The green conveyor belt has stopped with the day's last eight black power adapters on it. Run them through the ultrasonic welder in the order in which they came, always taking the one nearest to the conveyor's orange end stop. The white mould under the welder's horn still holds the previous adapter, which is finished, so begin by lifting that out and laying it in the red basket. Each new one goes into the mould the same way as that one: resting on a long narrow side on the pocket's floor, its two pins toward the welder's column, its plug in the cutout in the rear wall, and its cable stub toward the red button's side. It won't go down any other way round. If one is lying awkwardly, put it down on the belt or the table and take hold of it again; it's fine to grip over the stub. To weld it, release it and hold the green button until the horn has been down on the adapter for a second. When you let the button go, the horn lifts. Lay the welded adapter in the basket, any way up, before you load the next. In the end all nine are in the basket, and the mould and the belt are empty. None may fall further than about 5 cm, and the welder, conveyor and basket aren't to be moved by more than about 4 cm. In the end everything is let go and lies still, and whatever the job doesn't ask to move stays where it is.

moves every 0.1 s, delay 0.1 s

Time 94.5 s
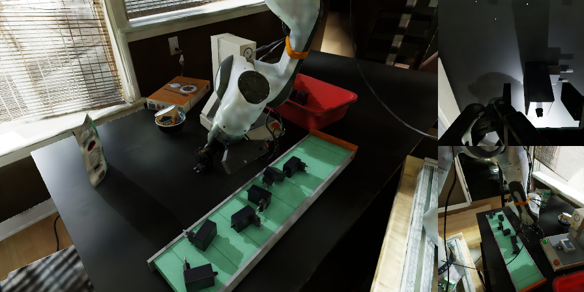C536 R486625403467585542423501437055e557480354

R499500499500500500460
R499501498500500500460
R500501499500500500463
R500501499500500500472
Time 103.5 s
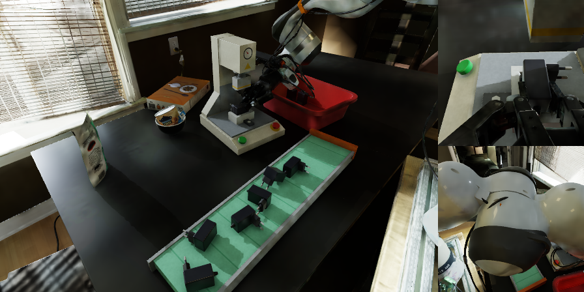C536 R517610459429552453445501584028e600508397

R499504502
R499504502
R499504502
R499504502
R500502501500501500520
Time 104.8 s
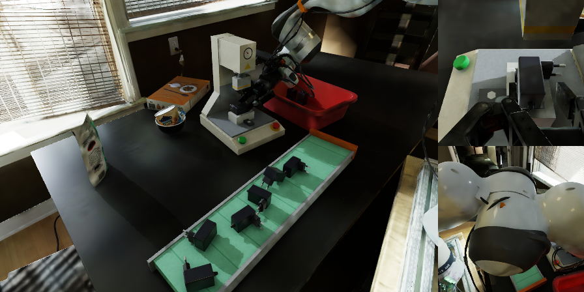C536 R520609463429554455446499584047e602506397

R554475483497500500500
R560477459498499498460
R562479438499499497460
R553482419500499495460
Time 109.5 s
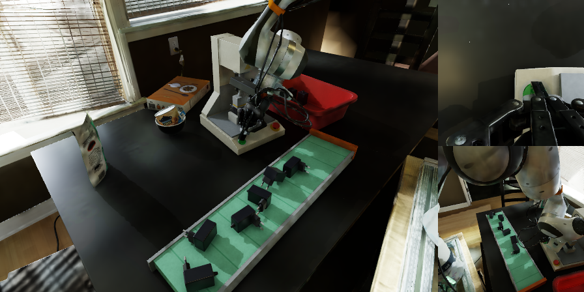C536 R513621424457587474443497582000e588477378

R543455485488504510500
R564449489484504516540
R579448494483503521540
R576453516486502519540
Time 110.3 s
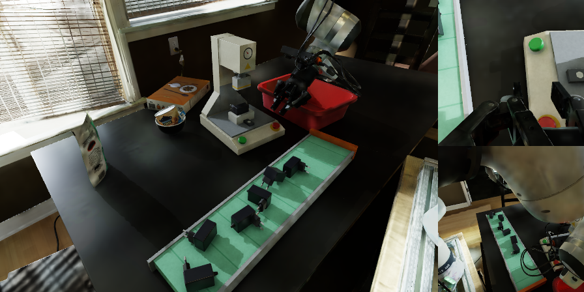C536 R544601444437568463447497584051e607477382

R462499566494498504516
R448510551494499502507
R440515538494499501500
R446518520494499501500
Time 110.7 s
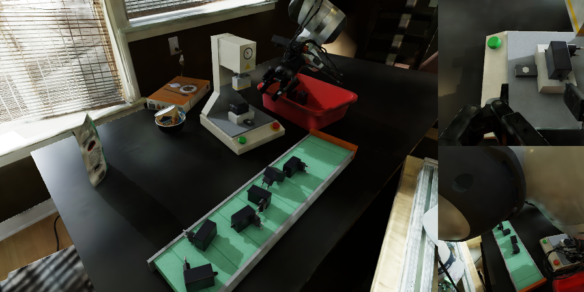C536 R532601459436567462446496584063e604487389

R455518508494499500500
R469517499494500500500
R479516494495501500500
R488511493496501500500
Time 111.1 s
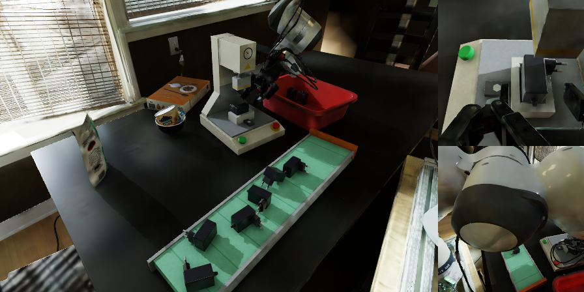C536 R519608460436566459444497583063e598497394

R492507494496502500500
R496502497497502500500
R498499498497502499500
R500497499497502499500
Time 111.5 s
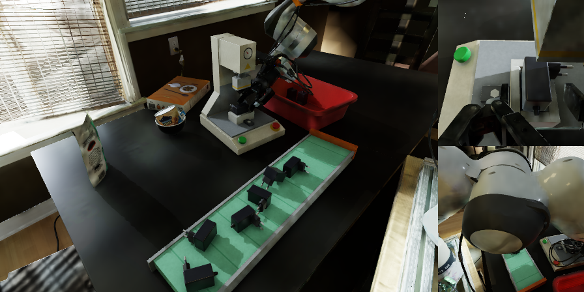C536 R517611459436565459444497583063e597499394

R500497498497502499500
R500497498497502499500
R500497498497502499500
R500497497497501500460
R500497497498501500460
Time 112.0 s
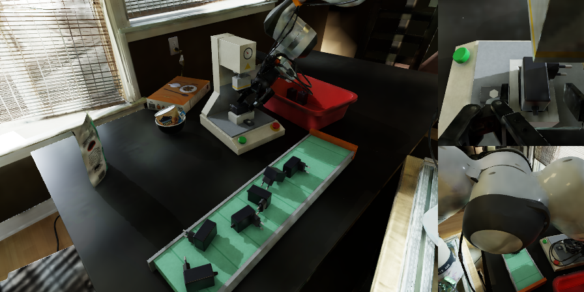C536 R517611459436565459445499584055e597499394

R500497497498500500460
R500497498498500500460
R500498498499500501460
R501498499499500501468
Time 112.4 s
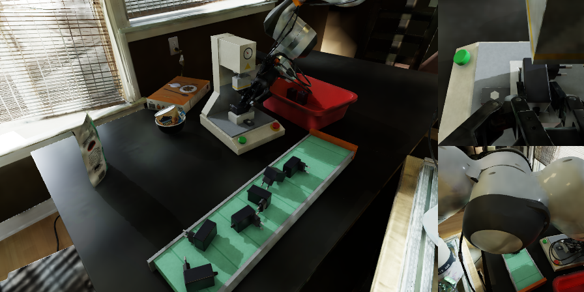C536 R517610459436565459446500584028e597499394

R501498499500500501472
R501498499500500501472
R501498499500500501472
R501498499
R501498499
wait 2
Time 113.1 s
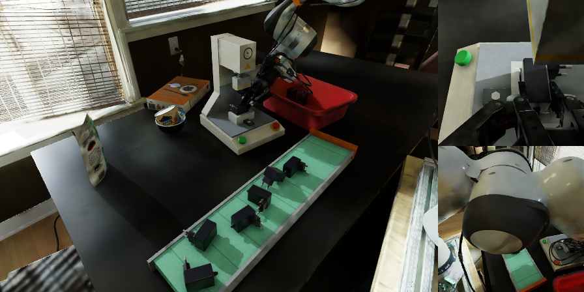C536 R517610459436565458445500584028e597499394

hold
hold
R500497500
R500495499
R500488499
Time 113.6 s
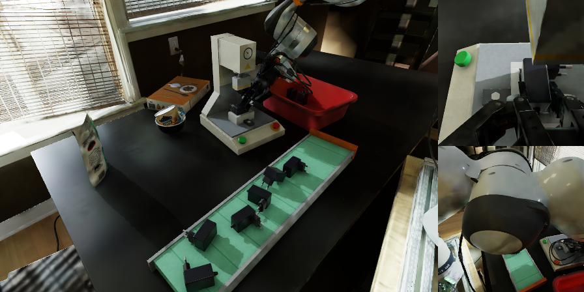C536 R517610459436564458446500584028e597499394

R501483499
R508478497
R516476495502499500490
R541477492505498500490
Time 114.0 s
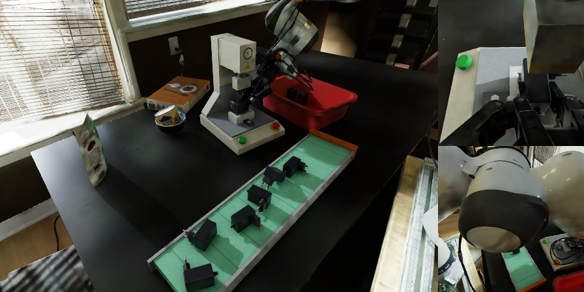C536 R518605459435564459445499584028e599496393

R564479489509496501490
R579476501517492502490
R585472514524489502490
R572468530531486502490
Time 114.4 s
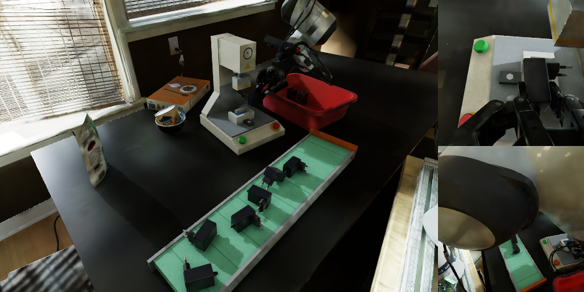C536 R540597463434567466441482579028e607486389

R557468541536483500490
R540472545539480498490
R529477546541477496490
R522484543541475494490
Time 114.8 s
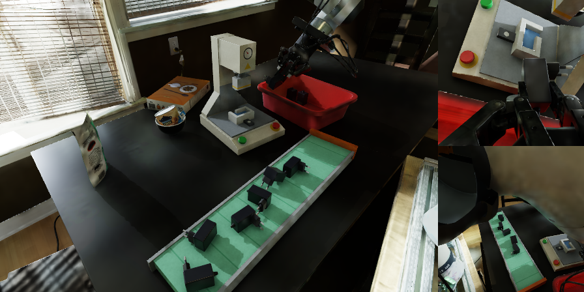C536 R552588476437575480431457559028e612480386

R520489542541475493490
R519498539540474491490
R520505536540473490490
R520515532539472488490
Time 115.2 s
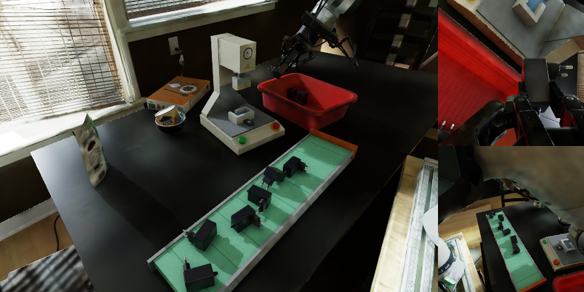C536 R558585489444583498419445519028e612478384

R520521529538472487490
R519531528537471485490
R518539528536471483490
R514547528533473483490
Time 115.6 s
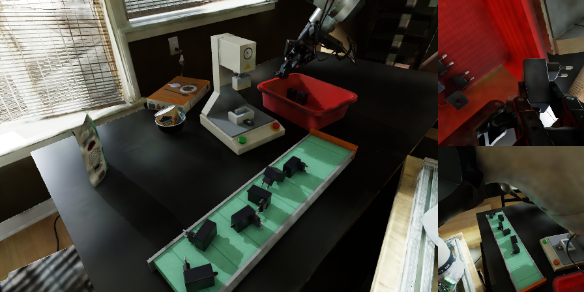C536 R564591497453587516413457477028e612479385

R510552527530475484490
R504549524523480487490
R499543521517485490490
R494534519512490494490
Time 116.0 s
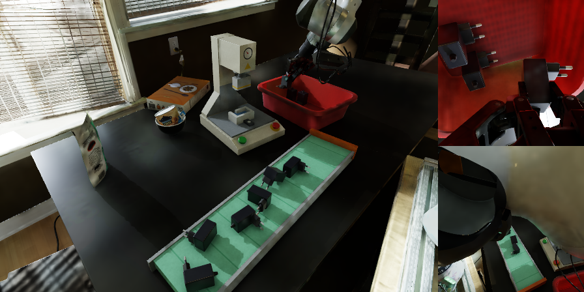C536 R567606501460588527415476452028e612485389

R489526519508493496490
R486522519506496498490
R485522520506497498490
R484523519506497498490
